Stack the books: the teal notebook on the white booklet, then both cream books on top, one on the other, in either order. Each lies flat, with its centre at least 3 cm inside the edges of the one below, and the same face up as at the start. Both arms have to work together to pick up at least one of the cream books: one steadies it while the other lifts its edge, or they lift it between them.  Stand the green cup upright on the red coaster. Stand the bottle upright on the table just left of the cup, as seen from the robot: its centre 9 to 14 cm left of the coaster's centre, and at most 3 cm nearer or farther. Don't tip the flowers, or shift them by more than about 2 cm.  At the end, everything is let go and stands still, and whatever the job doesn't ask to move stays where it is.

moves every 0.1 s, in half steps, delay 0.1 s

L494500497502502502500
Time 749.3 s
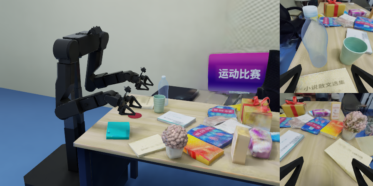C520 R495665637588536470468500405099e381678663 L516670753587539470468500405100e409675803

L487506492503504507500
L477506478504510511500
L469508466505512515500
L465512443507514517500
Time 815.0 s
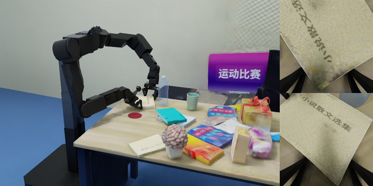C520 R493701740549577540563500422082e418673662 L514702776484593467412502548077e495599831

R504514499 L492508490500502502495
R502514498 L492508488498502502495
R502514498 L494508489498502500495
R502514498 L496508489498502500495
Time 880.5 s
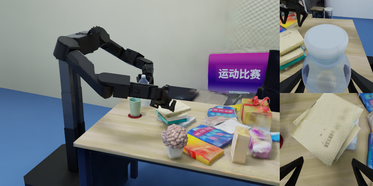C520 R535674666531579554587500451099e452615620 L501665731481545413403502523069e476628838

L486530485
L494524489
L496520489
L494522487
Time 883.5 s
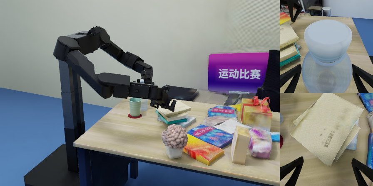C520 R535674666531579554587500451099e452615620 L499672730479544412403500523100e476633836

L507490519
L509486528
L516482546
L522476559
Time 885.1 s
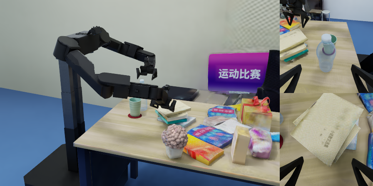C520 R535674666531579554587500451099e452615620 L504654750478542412403499524100e472615848

L504494511
L504496511
L505496507
L504496503
L502496500
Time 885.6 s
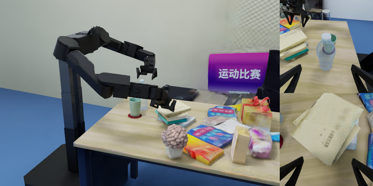C520 R535674666531579554587500451099e452615620 L504653751478543412403500524100e472614849

hold
hold
hold
hold
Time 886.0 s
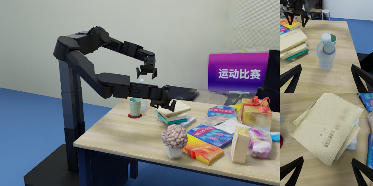C520 R535674666531579554587500451099e452615620 L504653751478543412403500524100e472614849

hold
hold
hold
hold
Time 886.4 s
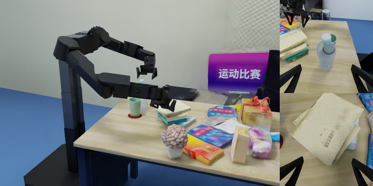C520 R535674666531579554587500451099e452615620 L504653751478543412403500524100e472614849

hold
hold
hold
hold
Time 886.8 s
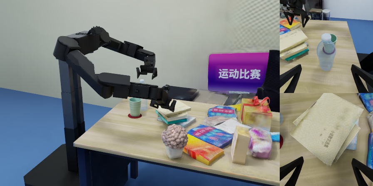C520 R535674666531579554587500451099e452615620 L504653751478543412403500524100e472614849

done
